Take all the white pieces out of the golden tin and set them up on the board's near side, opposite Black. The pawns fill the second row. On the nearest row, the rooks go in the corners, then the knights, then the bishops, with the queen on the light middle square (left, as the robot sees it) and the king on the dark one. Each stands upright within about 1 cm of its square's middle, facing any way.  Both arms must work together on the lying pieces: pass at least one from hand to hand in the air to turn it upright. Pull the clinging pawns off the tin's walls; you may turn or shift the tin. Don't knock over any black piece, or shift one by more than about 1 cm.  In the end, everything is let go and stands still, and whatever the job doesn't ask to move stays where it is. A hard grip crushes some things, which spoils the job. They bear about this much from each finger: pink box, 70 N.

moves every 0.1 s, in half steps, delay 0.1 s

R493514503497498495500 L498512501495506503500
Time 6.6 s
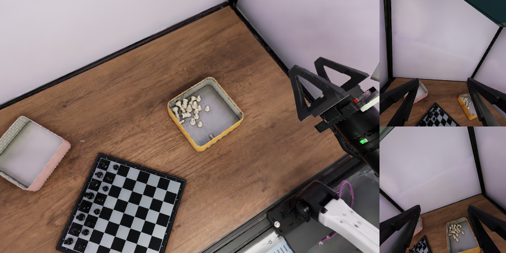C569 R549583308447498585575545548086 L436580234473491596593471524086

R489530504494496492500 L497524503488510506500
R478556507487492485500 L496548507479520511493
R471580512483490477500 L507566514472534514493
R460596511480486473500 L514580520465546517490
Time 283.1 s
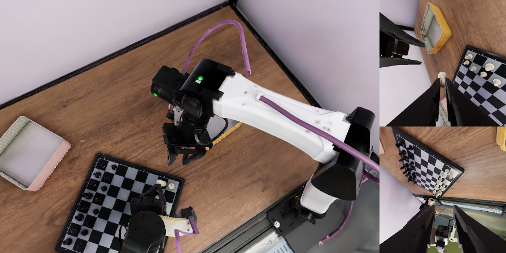C569 R496648281472585454593536511032 L485650267511565575500575434009

R533498536544460521500 L497492485494496499500
R528496539546460523500 L500500484482488496500
R527496541546460523500 L500508484473478494500
R525494543546460523500 L503520486463472491500
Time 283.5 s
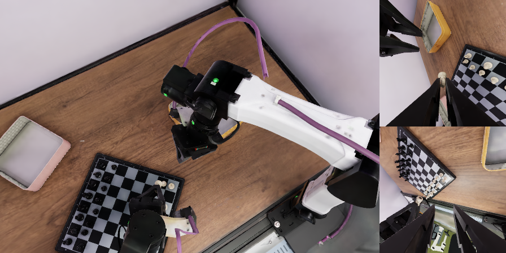C569 R501648284474590464586539534032 L485649266509568573502573432009

R522494544547460525500 L506538483455468491500
R522496544547460525500 L503550478450466493500
R522496544547460525500 L502550474448466492500
R518492545548460524507 L502546472449464490500
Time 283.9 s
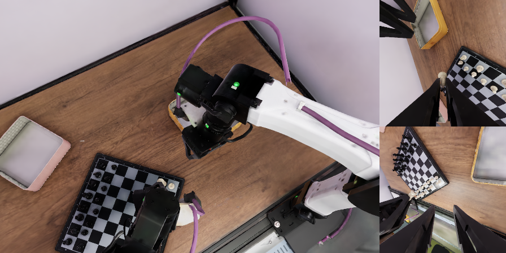C569 R506648287470592476574538555032 L486651268503579561515560421009

R516492547548460524507 L503544470449464490500
R516492547548460524510 L503544468449464490500
R518494547548460524506 L502544466447464490500
R516492547548460524506 L502542466445464489500
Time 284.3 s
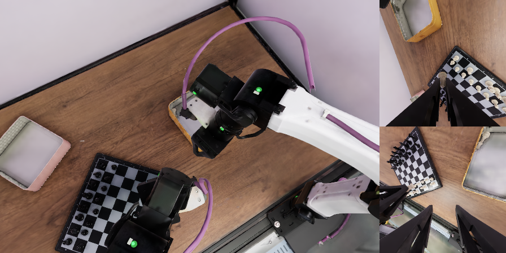C569 R511647291465593487559533573042 L488655268497590544530543415009

R514490546549460526500 L502540464445464489500
R512490546549458526500 L500540463445464489500
R514488546550458524500 L499542461443462489500
R512486546550458524500 L499548459445464489500
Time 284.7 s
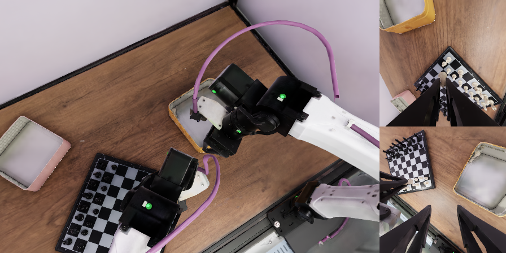C569 R515647294458591497543523588046 L489660269496597524545523414009

R510486544550458524500 L499554459447466490500
R507488541546462523500 L500562457459476492500
R502486535540464522500 L499560461470484495500
R494484527530472519500 L500544465481490495500
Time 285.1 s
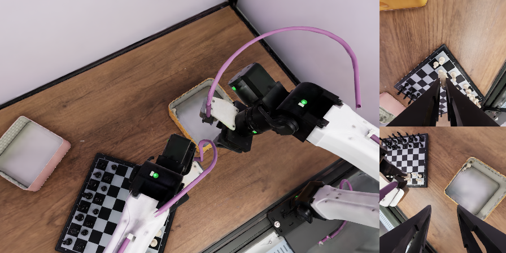C569 R520647298451587506526508596046 L490667268497600506557506418009

R487486520521480515500 L498544467484494496500
R484488515514486511500 L499548471486496497500
R485490511510492511500 L498550475488496497500
R487492511508494510500 L497546477488496497500
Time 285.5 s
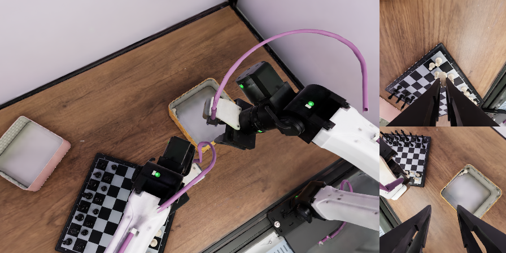C569 R520646300447585509518501598046 L490671266498600503559503419009

R489492512506496510500 L497542477490498498500
R489492510504496507500 L497538477490498498500
R492492506503498505500 L497538477490498498500
R495494503 L497538477488498499500
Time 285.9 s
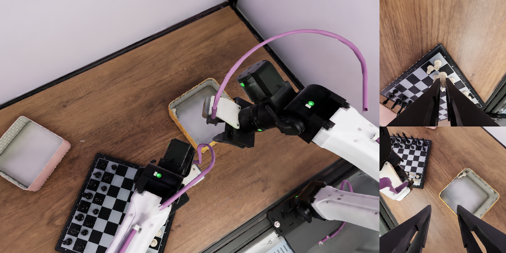C569 R519646301445583509516499599046 L490675266498600503559503419008

L498534475488498499500
L496530474488498499500
L496524472488498499500
L496520472488498499500
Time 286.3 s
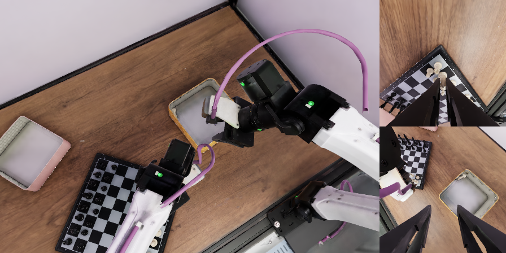C569 R519645301444582509515499599046 L490677267498600503559504419008

L495520470488498499500
L495520470488498499500
L496518474490498500500
L498510483492498498500
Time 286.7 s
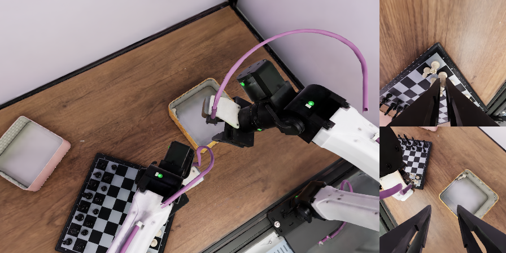C569 R519645301444582509515499599046 L490679265498600501559501420008

L500502492
L499502494
L497500495
hold
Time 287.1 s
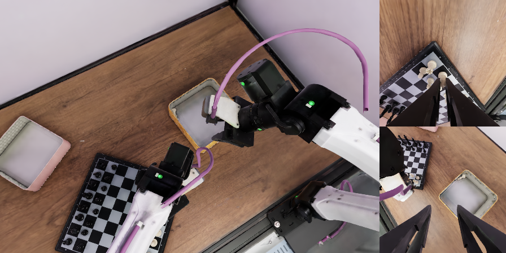C569 R519645301443582510515499599046 L490679264500600499560499420008

R502504499
R502504499
R502504499
R502504499
R502504500
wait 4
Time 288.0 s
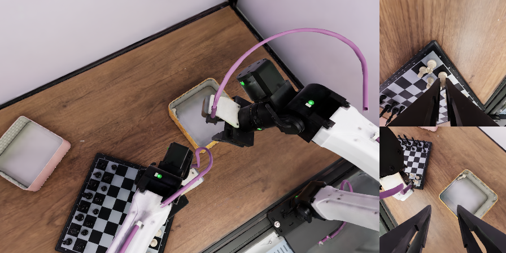C569 R519645301444582509515499599046 L490679264500600498560499420008

hold
R494506509496506499500 L500500502502500500513
R488514518490512500500 L500500502502500500513
R478524534482524498500 L500480502502500500511
R466526550476532496500 L501458504
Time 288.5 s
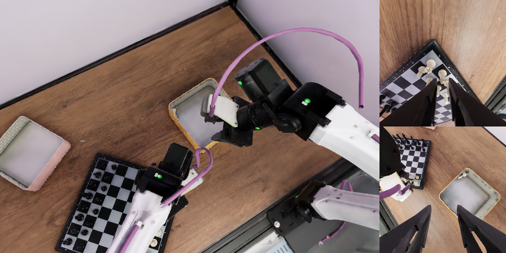C569 R518647302446584508517502598046 L489680263499600498560499420020

R457526560474538498500 L501432502510498500500
R454524565473542500500 L503406507519496496500
R456526566473544500488 L501402506536490494500
R456524564471546499488 L501404506549486493500
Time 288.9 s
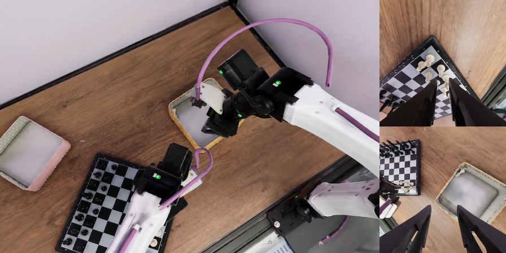C569 R513653310451587503534515593044 L489675262499600498561499421020

R454524563471546499481 L499420504557484493500
R455526561469546499488 L503438507559484493500
R457528560469546499488 L508446516561484492500
R458528558467546499495 L509442523566482491500
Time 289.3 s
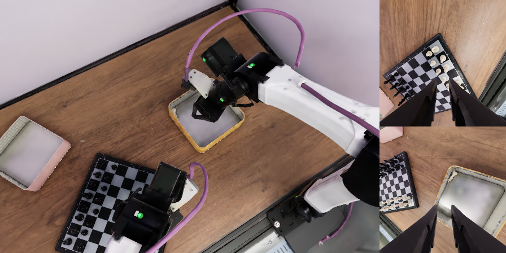C569 R507659320454589501553527581023 L486666258501599517567512426020

R459532554466544498500 L510436527568480489500
R460534550464544498500 L510432527570480490500
R469548538468538497500 L510428529571480488505
R476558523472532498500 L508430529568480489505
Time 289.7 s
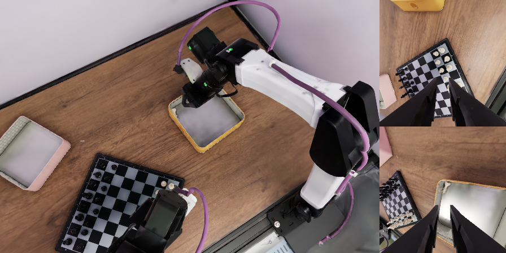C569 R500665330455589498568536564020 L486662255501591540572528436021

R488544507480520497500 L509438531556482490500
R489520504487512501500 L509434531556482488500
R488498506497506505500 L506432526560482487500
R488488506501504506500 L502430517564480488505
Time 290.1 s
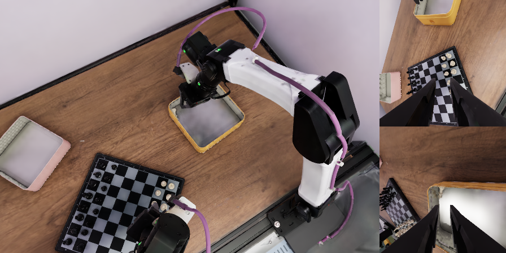C569 R500673331459591493576539552020 L485657256499581558576539448024

R491490504501502506500 L503422515567480487505
R491492504 L507424524557482487500
R491492504 L505428524553482486500
R493494503 L503434521548482487500
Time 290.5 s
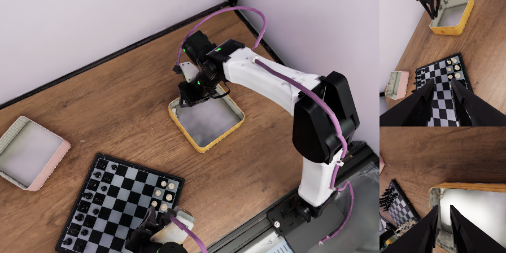C569 R499672332457590493576540551020 L485653254497567574579547461029

R495494503 L503436515548484487500
R498496501 L503438513544486488500
R500496502 L503436513542486487500
L504436511542486485500
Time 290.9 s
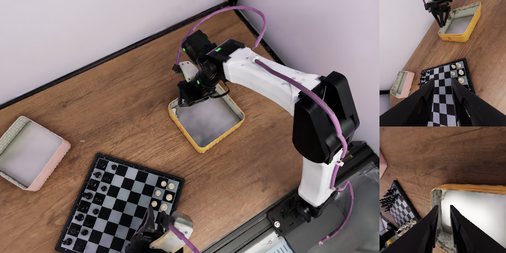C569 R498672332456590493575541551020 L485650254494556582581551471029

L504438509542486485500
L502444509536488486500
L504448511527490488500
L504452511523492489500
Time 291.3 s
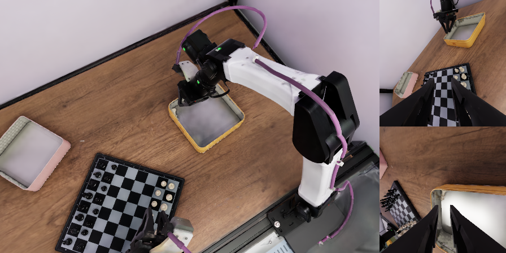C569 R498671332456589493575541551020 L484648254492547588582553479029

L506458510519494488500
L506460510517494488500
L508462508517496490500
L506466508514496491500
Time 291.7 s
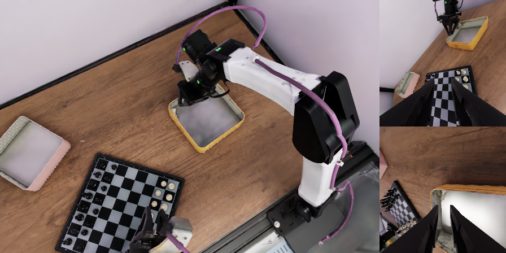C569 R498671332456589493575541551020 L484646255491544589583553483029

L505474505512498493500
L503482505507498496500
L501490502
hold
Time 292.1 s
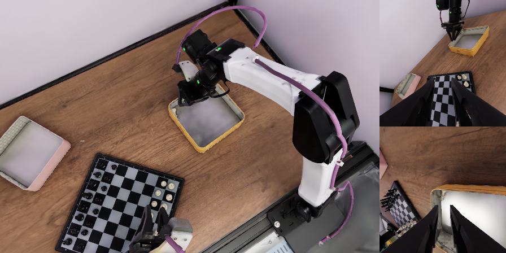C569 R498671332456589493575541551020 L485642256491539592585551487029

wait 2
R492516492
R484532488
R477548484
R477562482
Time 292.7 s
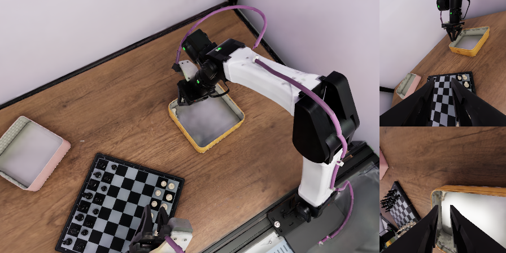C569 R497671333455589494575541551020 L485642256490539592585551488029

R480562479
R484564482495500495500
R487564485496502493500
R493562486496502493500
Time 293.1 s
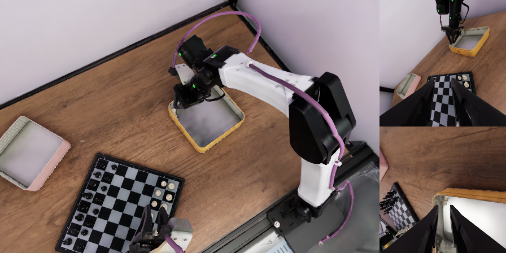C569 R494675332453588495574542552020 L485642256491539592585550488029

R493560484496500493500
R495556485496500493500
R495556485496500493500 L502504500
R496558483496500493500
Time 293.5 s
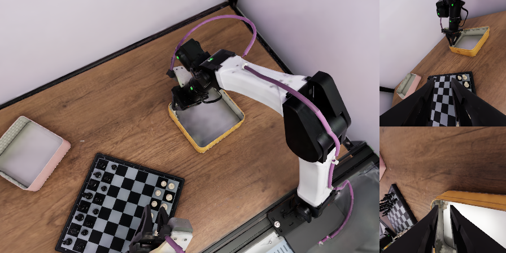C569 R493677332453588495575543551020 L485642256490539592585551487029

R498558481496500493500
R500560484496500491500
R502554484496500491500
R501548486496500491500
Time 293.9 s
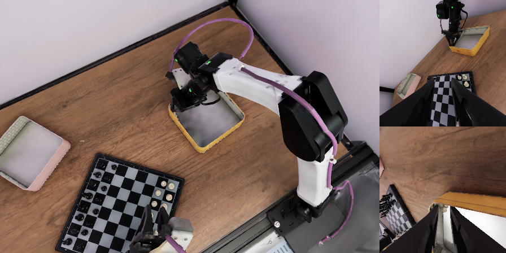C569 R492680332453588495574543551020 L485642256490539591585551487029

R504544484498500491500
R504542484497500493500
R506542485497500493500
R506540485496500491500
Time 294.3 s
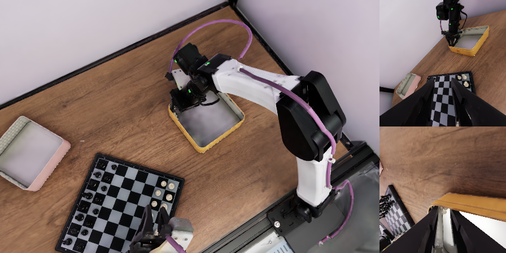C569 R492681332453588495575543551020 L485642256491539591585551487029

R505534487496500493500
R502524492497500495500
R503512497
hold
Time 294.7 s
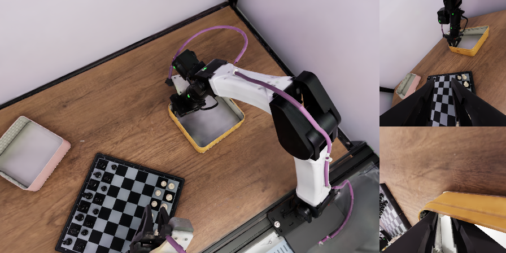C569 R492686330456589493576541550020 L485642256491539591585551487029

hold
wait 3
R504498501503504495500
R508498502506506491500
R516500504510514482500
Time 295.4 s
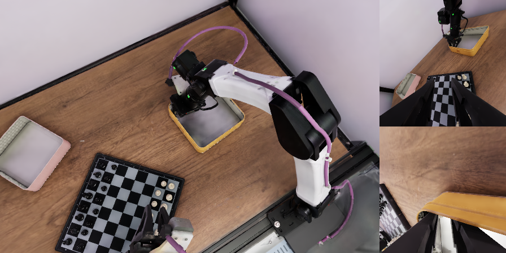C569 R492686330456590494576541550020 L485642256491539591585551487029

R521500505516518475500
R530500505520524468500
R536500506523528464500
R541500508521528464500
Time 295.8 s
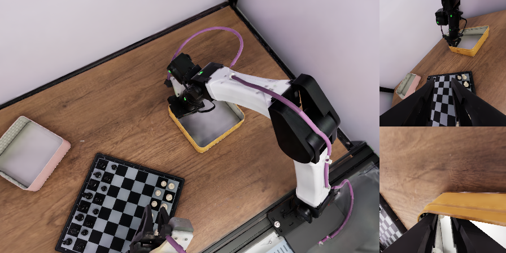C569 R492686330463593502582532547020 L485642256491539591585551487029

R543500508518526465500
R538500505512520474500
R534498502507514479500
R531498499502508484488
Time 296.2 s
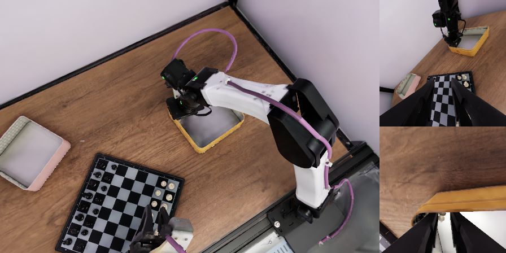C569 R494687331474596513589519542019 L485642256491539591585551487029

R527498498501506488488
R523496497498504489493
R521496497500504492500
R519496498500502492500
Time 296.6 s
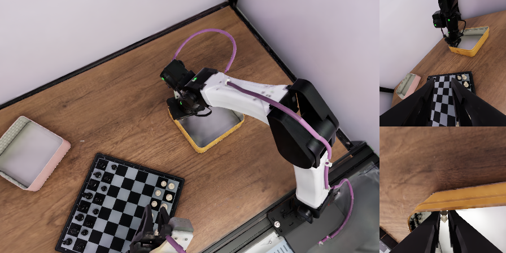C569 R495687332477596514590516540012 L485642256491539592585551487029

R517496498500502492500
R515482497499502496504
R514470495
R521466489
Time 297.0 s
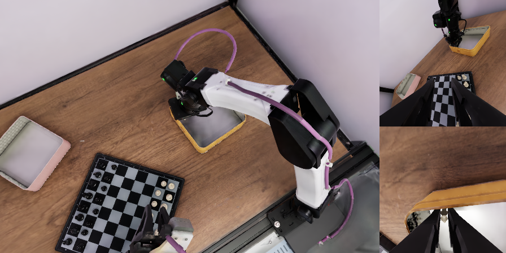C569 R498687331481597515591512539012 L485642256491539592585551487029

R524462485
R524470485502498509500
R524480487504498511500
R511496498506498512500
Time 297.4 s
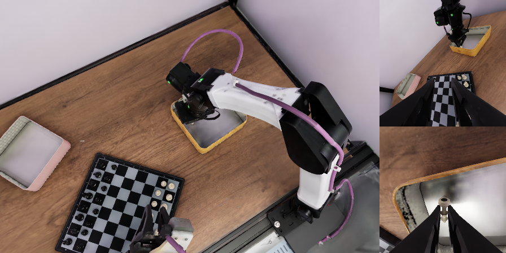C569 R505685326486598512592509538012 L485642256491539592585551487029

R497508505506498512500
R479502518508496516517
R472494522510496517517
R470490522508496516514
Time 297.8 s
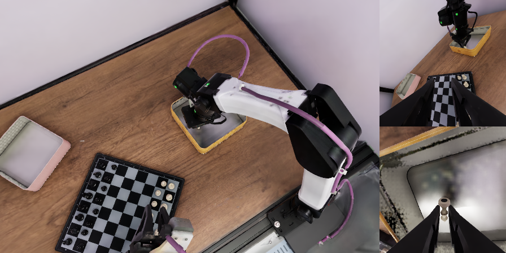C569 R509687324488599510593508537021 L485642256491539592585551487029

R473488520508496516500
R473488518509496514500
R473488518507496514500
R479468518507496514500
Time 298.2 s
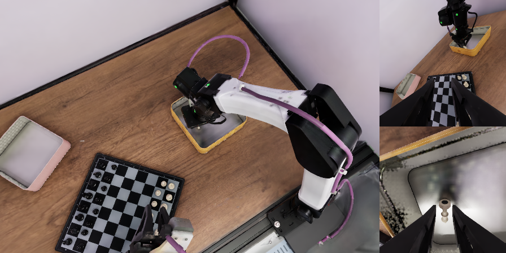C569 R508687325486598512592508537028 L485642256491539592585551487029

R487450513506496512500
R488442518499500498500
R482436523493504486500
R480452524490506479505
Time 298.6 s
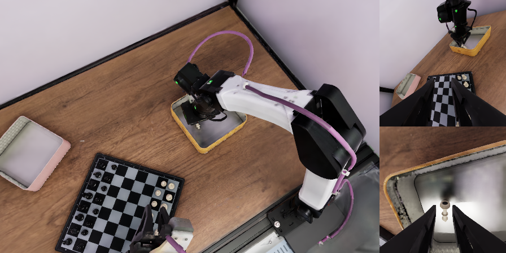C569 R507682328484598514592510538028 L485642256491539592585551487029

R493490511484508474505
R516528492477508466500
R519532488477510466500
R515520489485508476500
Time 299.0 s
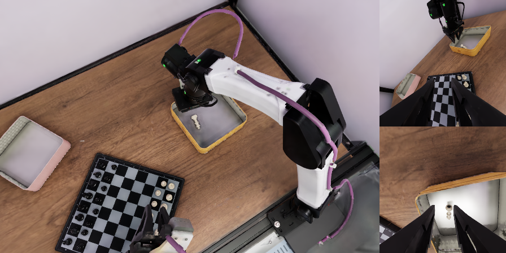C569 R503676333490599512593505536032 L485642256491539592585551487029

R511510490491506486500
R511510486492504490500
R507508489494504492500
R504508491496504493500
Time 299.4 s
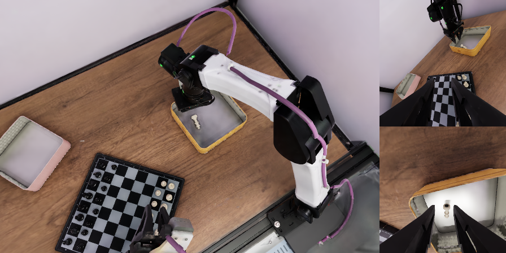C569 R504677332496600508594501534032 L485642256491539592585551487029

R499508494497504495500
R499508496
R497508495
R497506495
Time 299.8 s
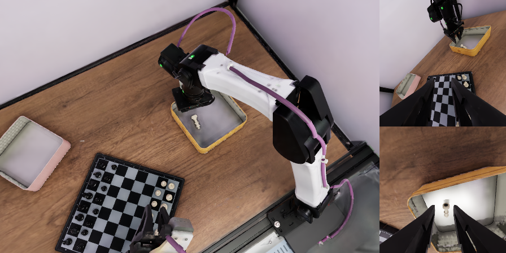C569 R505677332498600508595500532032 L485642256491539592585551487029

R497504497
hold
hold
hold
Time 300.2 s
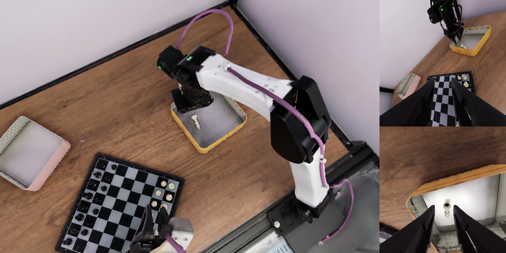C569 R504678332499600507595499532032 L485642256491539592585551487029

hold
R505492495495494497500
R511484488489490495500
R519476480481486492507
R527474471476480490507
R525484473478484491500
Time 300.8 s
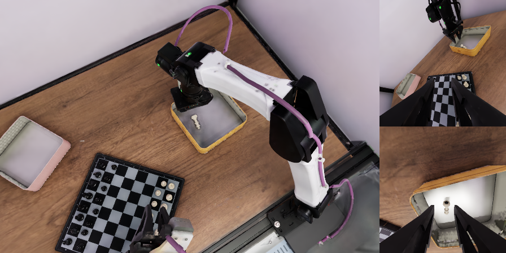C569 R504675331500600505594498535037 L485642256491539592585551487029

R522494474481488493500
R519502482486492497500
R513502489490494498500
R510502492492496500500
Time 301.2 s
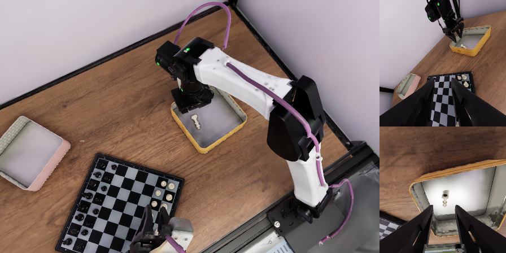C569 R506673329503600500592497540039 L485642256491539592585551487029

R510502494492496500500
R507502496494498501500
R504502499
hold
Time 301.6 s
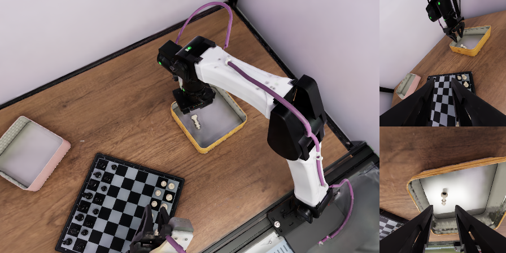C569 R507673328504600497591498541039 L485642256491539592585551487029

hold
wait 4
R501518502
R501536504502504500500
R501538504
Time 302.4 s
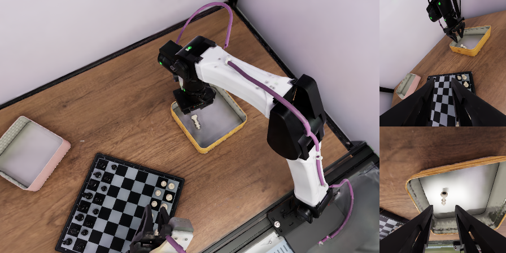C569 R507674328504600495591498541039 L485642256491539592585551487029

R501546502
R499544506
R499540506
R499538506
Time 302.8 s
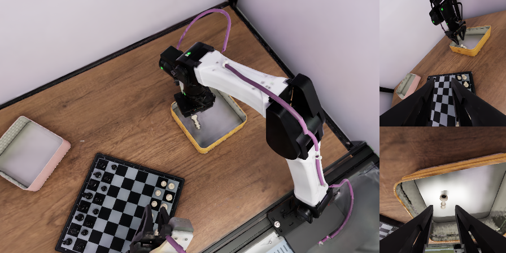C569 R508679327504600495591498541039 L485642256491539592585551487029

R499534506
R501526504
R501524502
R501526502
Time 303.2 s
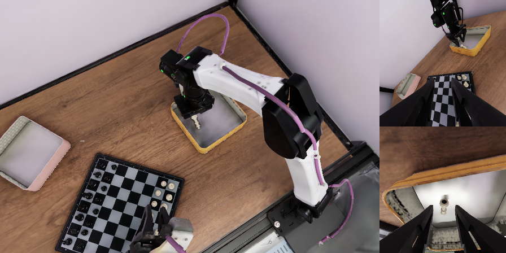C569 R507682328504600495591498541039 L485642256491539592585551487029

R502528500
R502532500
R502526500
R502520500
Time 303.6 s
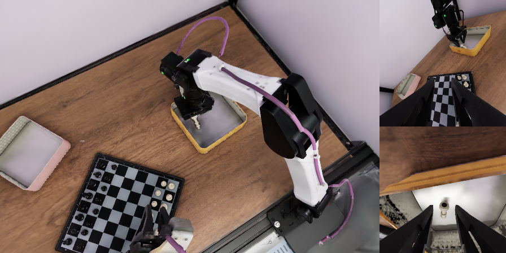C569 R507685328504600495591498541039 L485642256491539592585551487029

R500514500
R502512500
R502512499
R502512499
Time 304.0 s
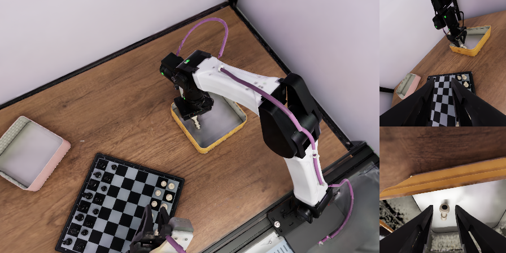C569 R507686328504600496591498541039 L485642256491539592585551487029

R502510499
R500504500
hold
hold
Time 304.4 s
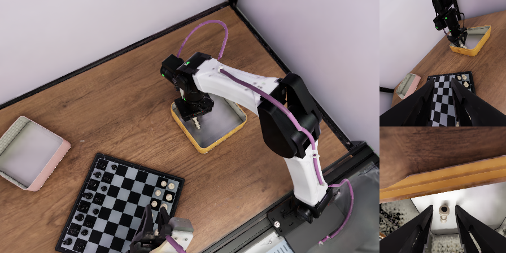C569 R507687328504600496592498540039 L485642256491539592585551487029

hold
hold
R502498500500500500473 L498500500
R502498500500500500473 L496500499499500498500
